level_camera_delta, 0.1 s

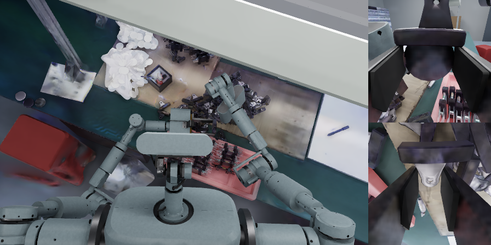R 256 1280 457, 27 94 -21, 61 0 80, 23. L 127 1145 374, 100 0 -4, -4 1 -100, 50. Camera 1339, 1 94 33, 100 -1 0

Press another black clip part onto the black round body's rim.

R493467491503496516495 L500497503500500500459
